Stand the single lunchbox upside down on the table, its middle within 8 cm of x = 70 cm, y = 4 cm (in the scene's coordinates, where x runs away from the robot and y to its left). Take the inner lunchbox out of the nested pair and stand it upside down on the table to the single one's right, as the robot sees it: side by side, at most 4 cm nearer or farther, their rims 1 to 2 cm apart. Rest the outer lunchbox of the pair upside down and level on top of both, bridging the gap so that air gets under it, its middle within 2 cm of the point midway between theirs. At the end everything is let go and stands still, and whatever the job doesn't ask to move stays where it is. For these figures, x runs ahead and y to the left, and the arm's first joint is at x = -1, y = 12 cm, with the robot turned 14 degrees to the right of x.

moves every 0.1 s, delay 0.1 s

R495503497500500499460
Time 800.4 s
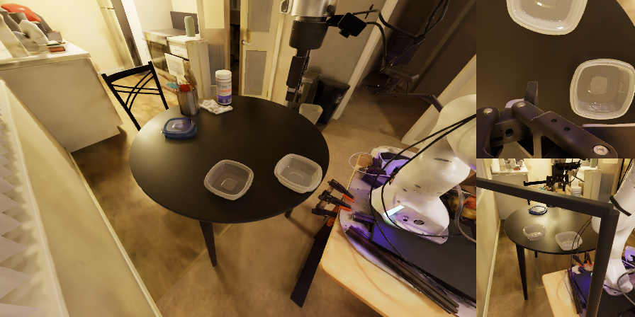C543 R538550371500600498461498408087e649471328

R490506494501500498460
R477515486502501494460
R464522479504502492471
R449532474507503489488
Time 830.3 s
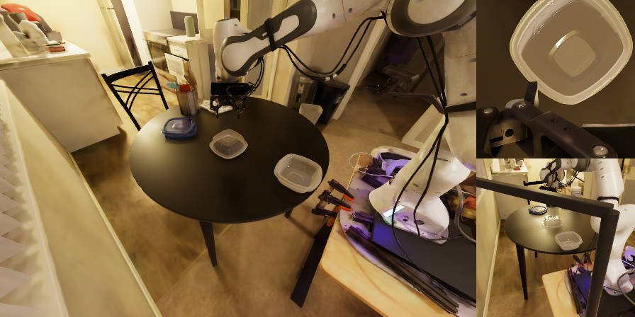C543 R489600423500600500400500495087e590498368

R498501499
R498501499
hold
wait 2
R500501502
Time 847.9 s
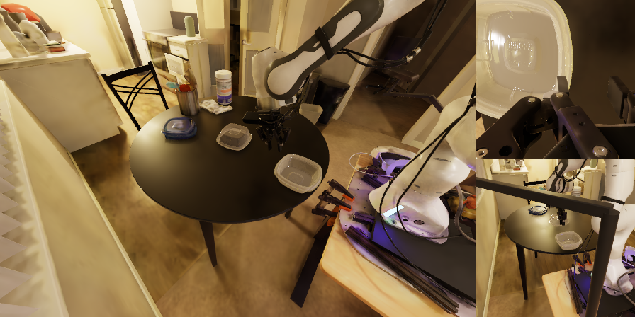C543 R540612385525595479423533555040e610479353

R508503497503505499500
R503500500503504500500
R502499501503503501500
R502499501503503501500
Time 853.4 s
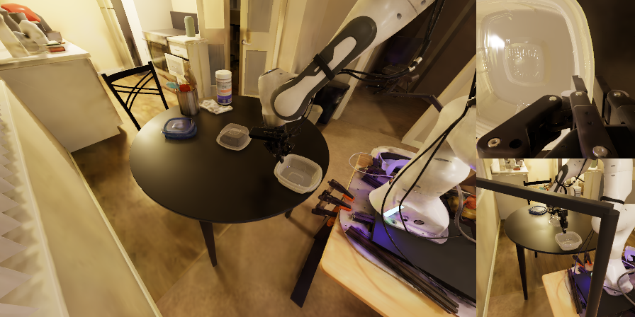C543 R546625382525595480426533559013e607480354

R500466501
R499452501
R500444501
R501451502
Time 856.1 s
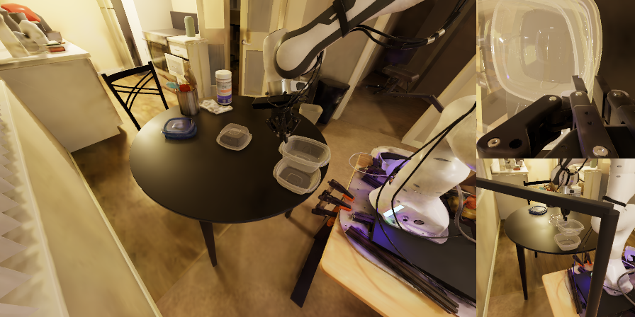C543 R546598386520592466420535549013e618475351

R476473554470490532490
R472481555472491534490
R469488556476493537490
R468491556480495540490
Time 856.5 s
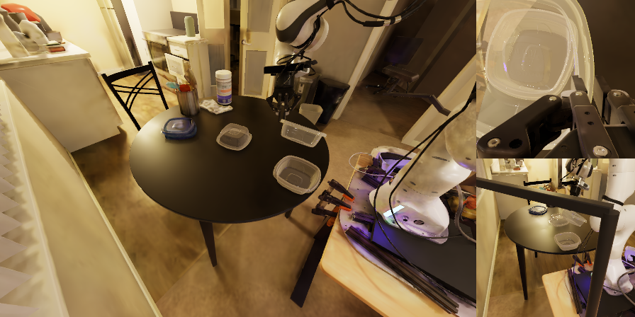C543 R542585401496581441407519533013e618478360

R469492557484498543490
R471492558487500544490
R473492559492503545490
R473493559496506545490
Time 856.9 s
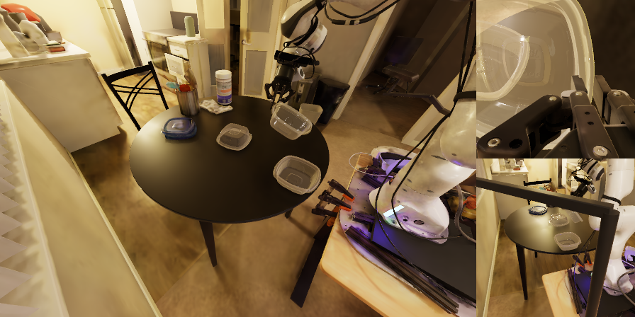C543 R536580416466561429406483531013e615484374

R473495559500510545490
R474496558503513544490
R475498557507516543490
R477500557510519542490
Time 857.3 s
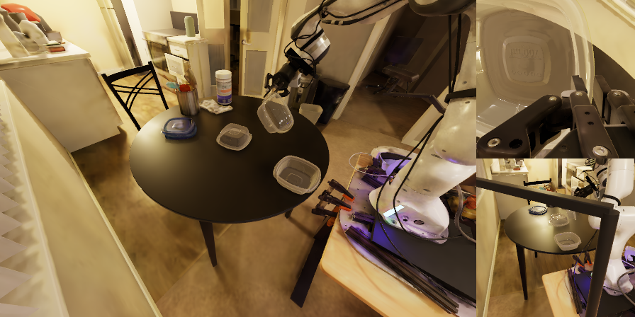C543 R529575433435538434427444539013e617490384

R478504558513523539490
R479509558515527536490
R481514556517530531490
R483518554519533528490
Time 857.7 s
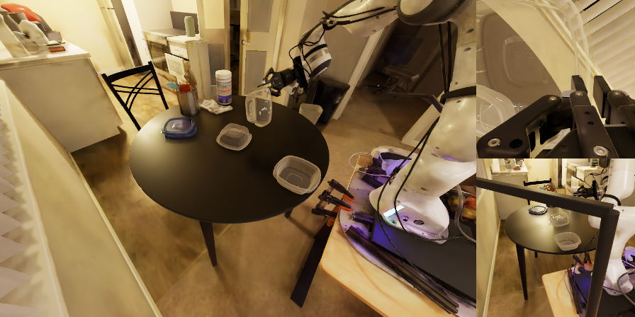C543 R523572450412513454466416542013e619495390

R486522552520536524490
R488525551520538521490
R490532550520539516490
R491538549520541512490
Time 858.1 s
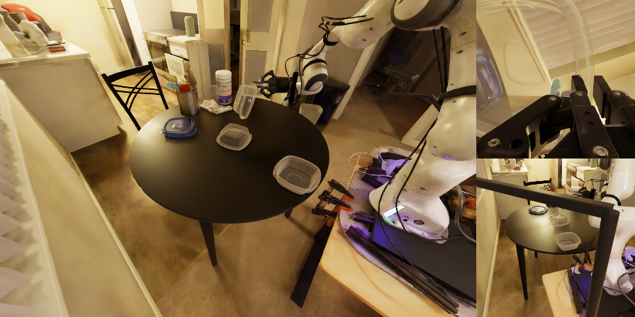C543 R517573465401492487505404527013e619498394

R493548546518541507490
R494557542517541504490
R497563532513535500490
R499567524509529498490
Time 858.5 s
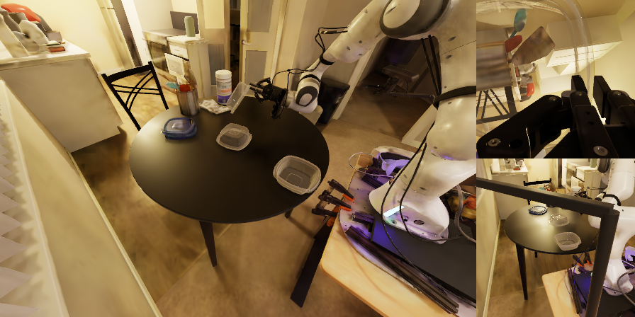C543 R513581479405477524524403502013e616504397

R501559515505519496490
R502547512503513497490
R503532510501508497490
R502523509500506497490
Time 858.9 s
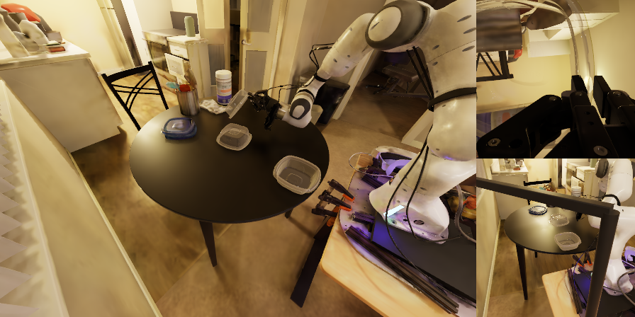C543 R513594482411476538523403491013e613511401

R502518507500505497490
R502517506500505497490
R502519505499505497490
R503520504499505497490
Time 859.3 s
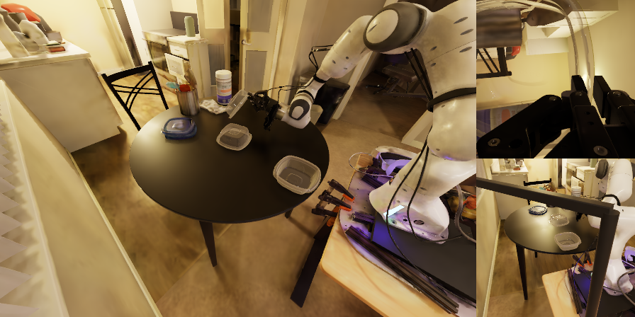C543 R513594483411475539523403490013e613513402

R501519502499504497490
R500515501499502498490
R500508501
R500502502
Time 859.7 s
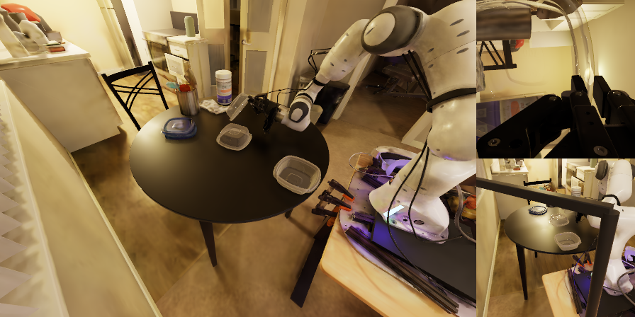C543 R514599483412477542521403490013e612514403

R500498503
R500497502
R500498501
hold
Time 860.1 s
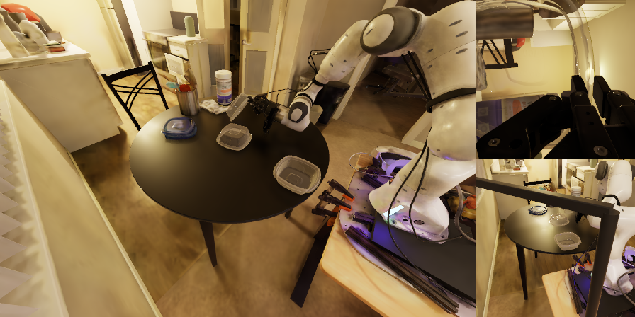C543 R513599484412477542520403490013e612515403

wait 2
R501504499
R501508500
R501510500499500499490
R501512500
R502509500498500496490
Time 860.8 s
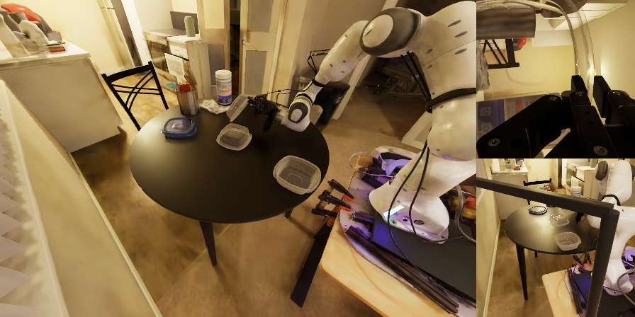C543 R513600484412478543520402490013e612515403

R503506499497500494490
R508505497495500490516
R514507494493500486516
R520514490491500481534
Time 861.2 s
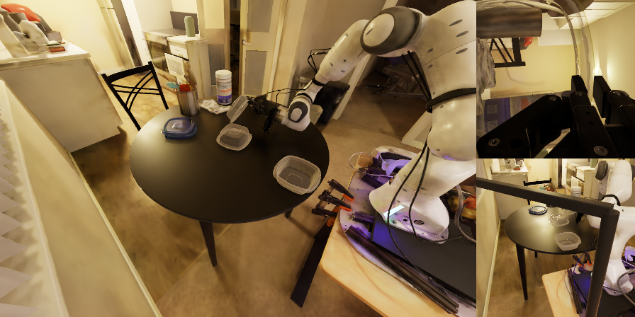C543 R513602485412483544515401492018e612514402

R523516485489499479524
R521517483488498477535
R518519482487497476524
R514522482487496476535
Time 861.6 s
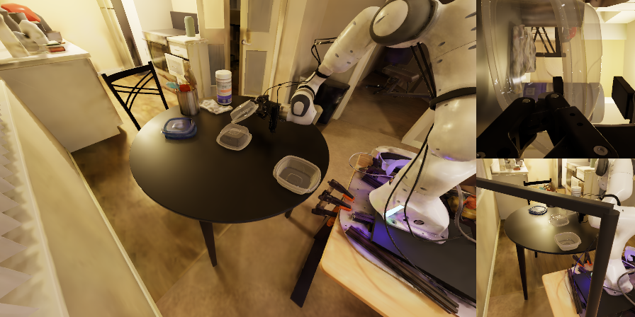C543 R518610485412507547493400503053e613508398

R512526483488496476523
R511529485489496478523
R510531489490497480510
R507527494491497483505
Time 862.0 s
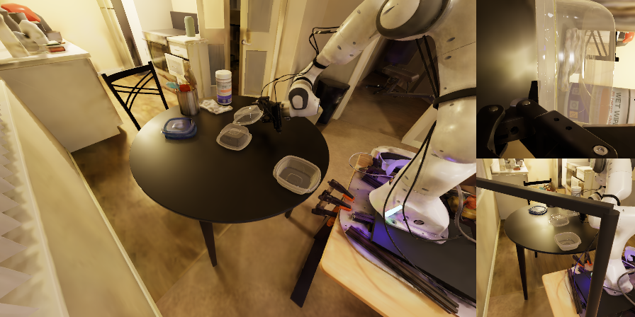C543 R521618481416534543469406515085e610503394

R506524497492497485500
R504519500494498488500
R502517502496498491500
R503513501497498494500
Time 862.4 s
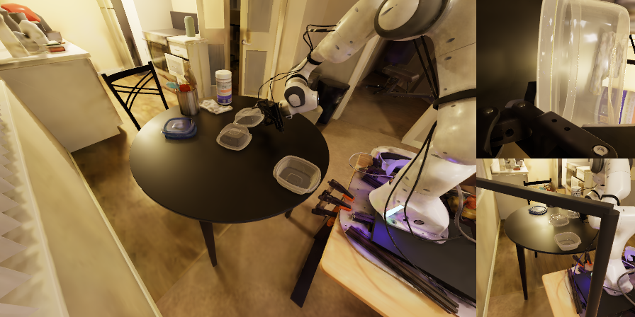C543 R523624479422549539456413522087e608503392

R506511500498498495500
R512507498497498495500
R517505495497498494500
R521500492496498493500
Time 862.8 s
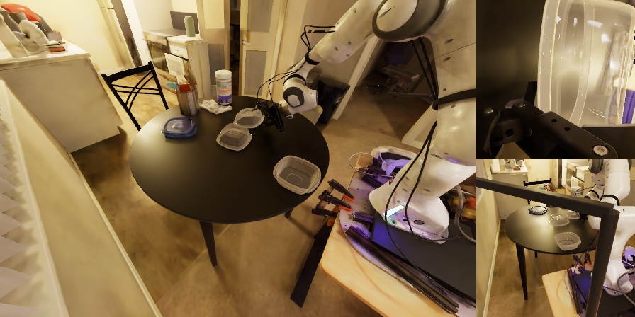C543 R525627478425554538452416524087e607504392

R523495488495498492500
R523487486495498491500
R522480485495498490500
R521472481496498493500
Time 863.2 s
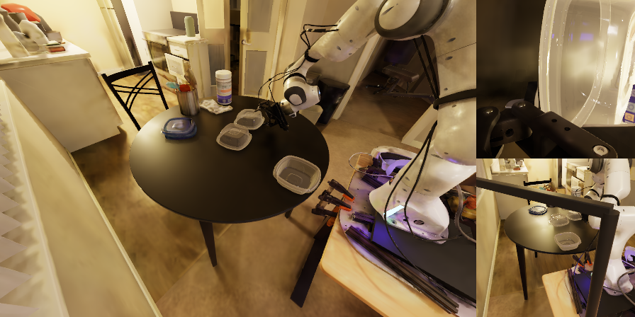C543 R530628478430561536445421527087e607502391

R520467476497498496500
R526466459498497498500
R533466443498497498500
R535473434498497499500
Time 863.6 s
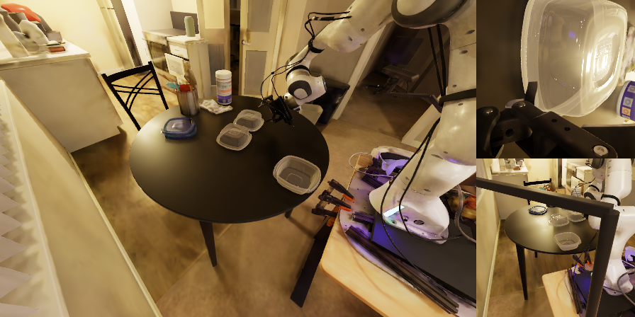C543 R535620474432565535442424529087e610495385

R533477430
R526482442
R518487454
R511490471
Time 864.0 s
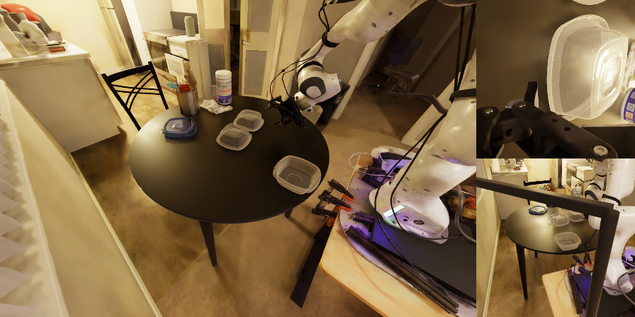C543 R543615458434567533440426530087e615485375

R506492483
R503493490
R502494493
R502494493
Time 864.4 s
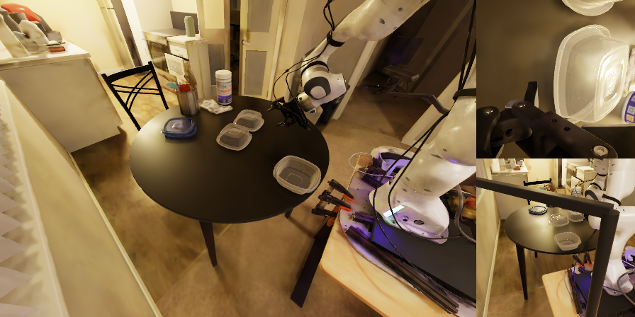C543 R544615454434567533440426530087e617483372

R502494493
R503494494
R503494497
R503495499
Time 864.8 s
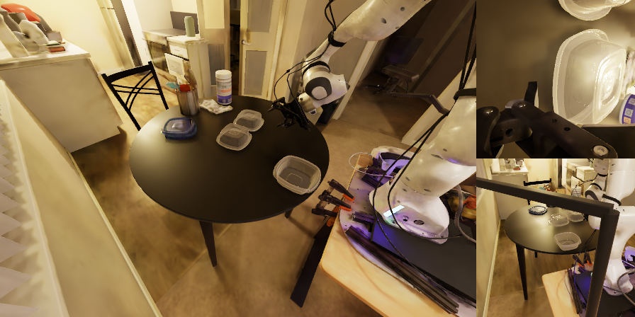C543 R544614452432566532441425529087e617482372

R501497499
hold
R498502500
R499502501
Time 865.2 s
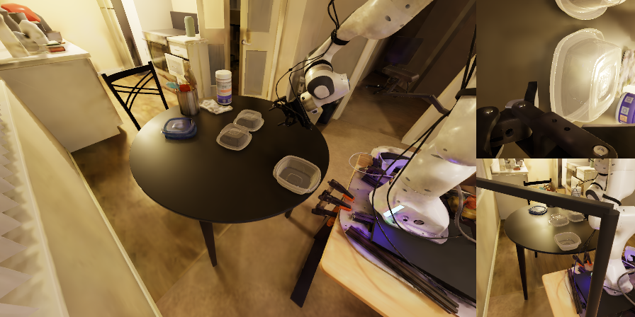C543 R545613452432565533441424528087e618481370

R499502501
R500502502
R500502502
R500502502
R499502501
R499502501
R499502501
R499502501
R499502501
R499502501
R499502501
R499502501
R499502501
R499501502
R499500502
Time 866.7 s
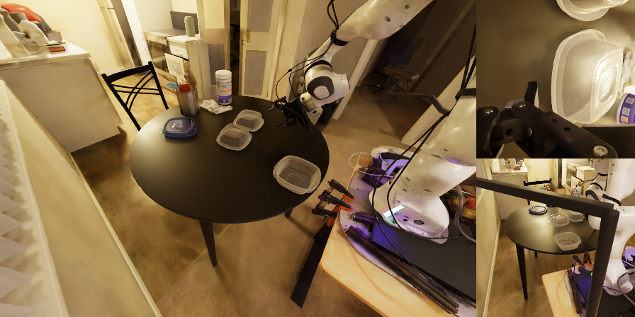C543 R545613452432565532441424528087e618481370

R499500502
hold
hold
hold
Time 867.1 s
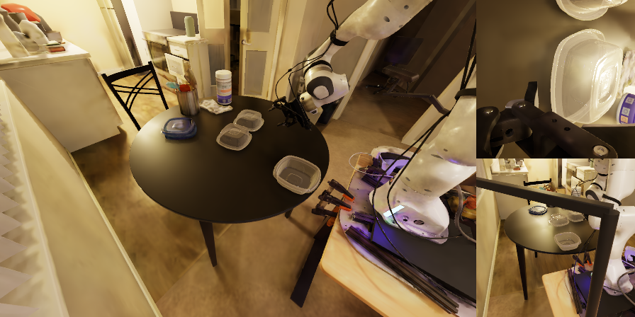C543 R545613452432565533441424528087e618482371

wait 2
R503498495501497500460
R505495491502495500460
R513491477504486501460
R522487463506477503472
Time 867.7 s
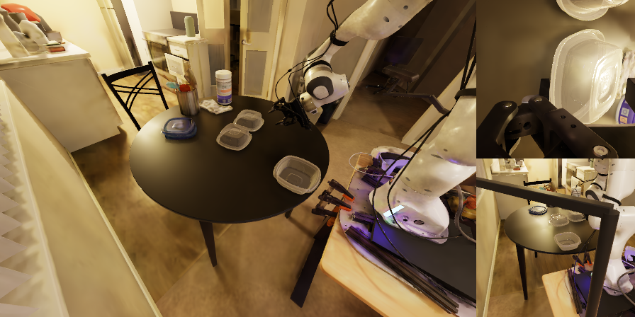C543 R544613452431565532440424526060e618481370

R534484447507469505488
R544480436507464507494
R549481429505461508500
R550483425503460509500
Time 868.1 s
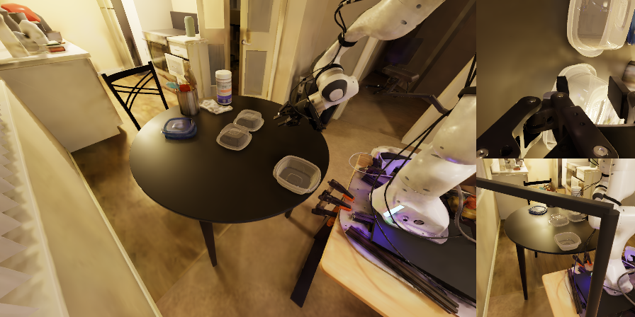C543 R551612441422561513439421502040e623479369

R548489424500459510500
R546494424497459510500
R543500426494460511500
R541506428491460511500
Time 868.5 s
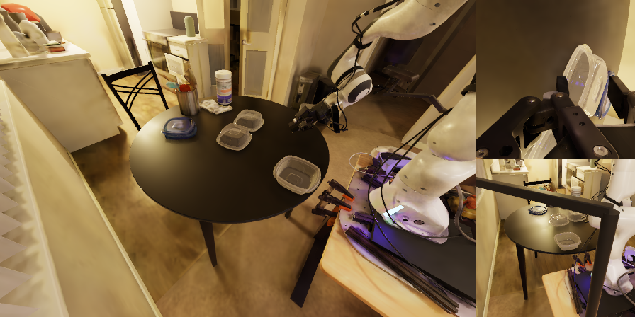C543 R564610421417552479452415478040e630478369

R538514432487461512500
R535519437484462512500
R526524447483467511500
R520526455484471509500
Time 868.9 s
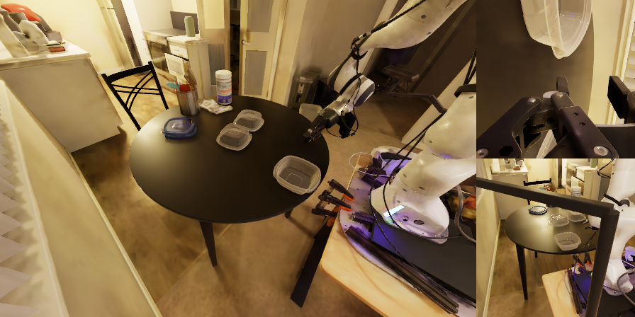C543 R575612401427539444472408473040e630483378

R512522467487479507500
R506516475490484505500
R505506484494490503500
R506498489496493501500
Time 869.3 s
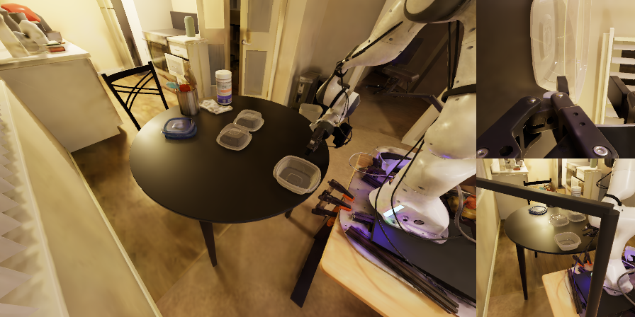C543 R577620393436526428483404480040e626494392

R507493491498494501500
R508490491498495500500
R508491491498495500500
R508491490498495500500
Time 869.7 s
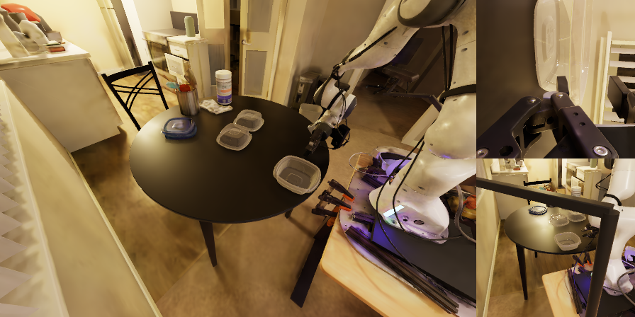C543 R576621393437525426485403480040e626496394

R506492492499496500500
R504494495
R502495498
R501496499
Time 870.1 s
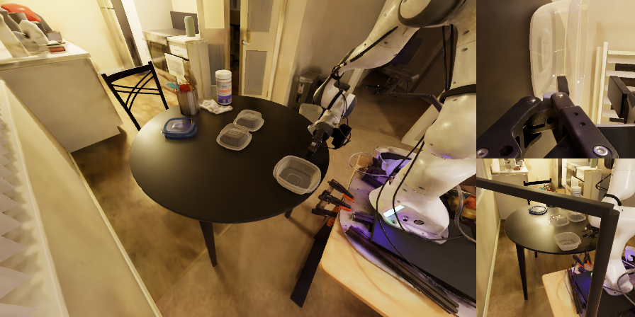C543 R578620390440524423486403481040e626495393

R501497500
R501498499
R501499498
R500500498
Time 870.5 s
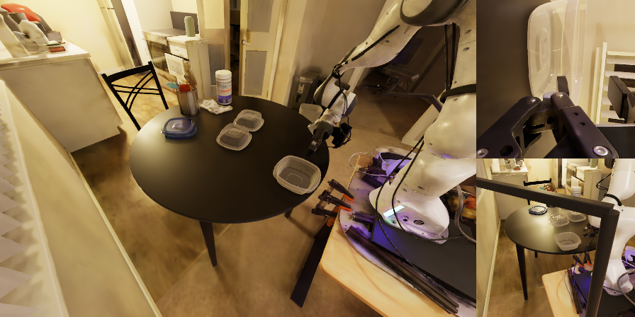C543 R578619391440524424486403480040e626495393

R500500497
R500500498
hold
hold
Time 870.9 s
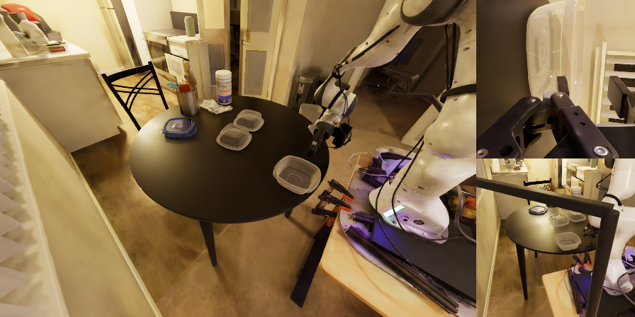C543 R578619390440524423486403481040e626495393

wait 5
R496505495
R493508489
R487511483
R482513478
R482512482
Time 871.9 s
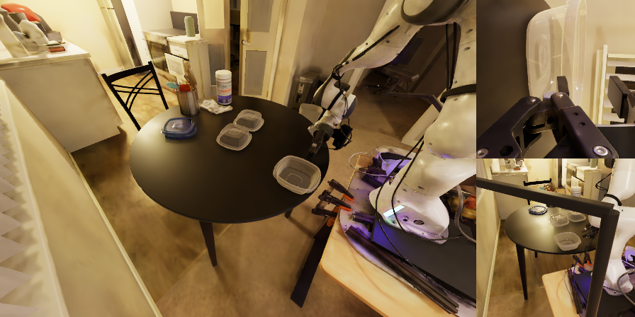C543 R578620387441524423485403481040e626495392

R482510487
R486507494501503502500
R489506499501503502500
R491505502501504502500
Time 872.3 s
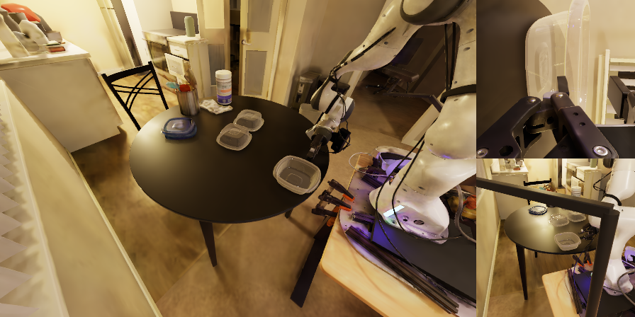C543 R575622382443524422484403482040e624495392

R492505503502504502500
R492505503502503502500
R492504502501503502500
R494504501501502502500
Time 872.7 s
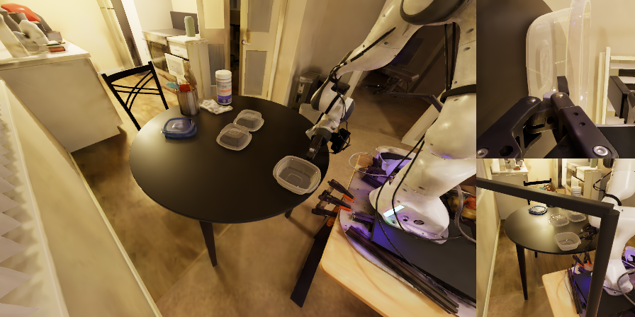C543 R574622383441524423484403482040e624495392

R496504500
R498504500
R500503500500500500460
R501503501500500500460
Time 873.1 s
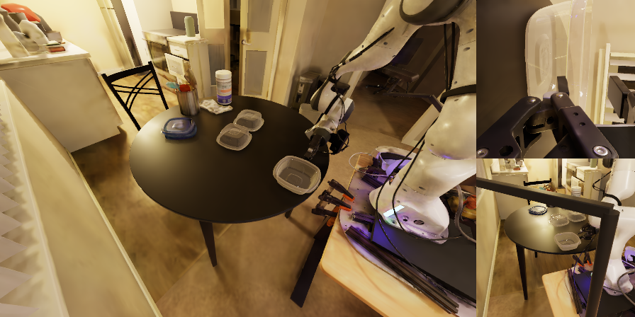C543 R573622383440524424485403481039e624495392

R501502501500500500461
R501501501500500500479
R500501501500500500488
R500501501500500500488
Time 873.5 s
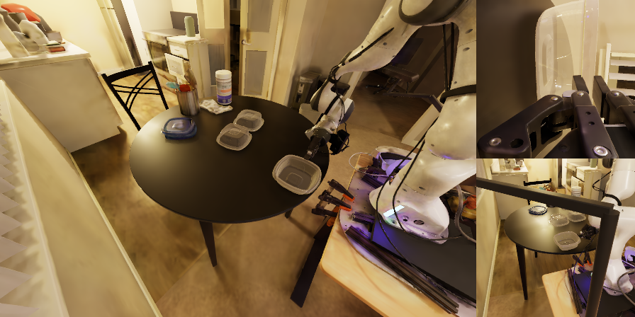C543 R573623383440524424485403481011e624495392

R500501501500500500488
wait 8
R499496501497503498490
R499492502494506495490
R496480505486515488490
R494469507479522482490
R491459510473526479490
R489451513470528478490
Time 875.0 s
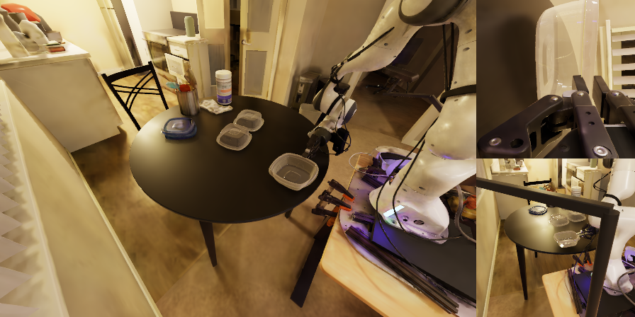C543 R571621386432522430472404497011e624494391

R485447516467529479490
R483446519465529480490
R481449521463528482490
R480453522462527484490
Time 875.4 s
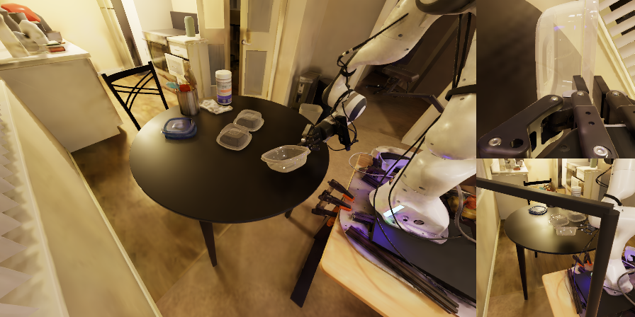C543 R565611394418518446457418538011e627488386

R479457524460526486490
R478461526459526488490
R476464527458524490490
R474467526458523492490
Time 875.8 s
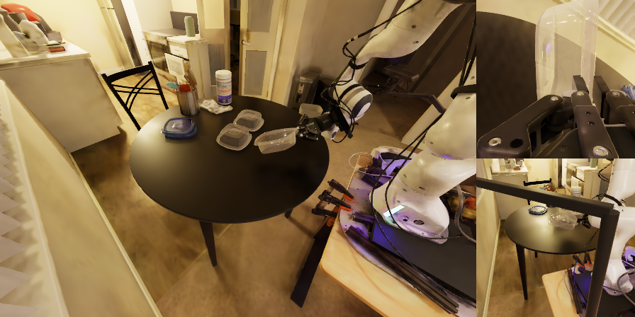C543 R558603405407514466464448577011e629484380

R472470526457522494490
R471474527456521495490
R472478527455520496490
R472480528455520497490
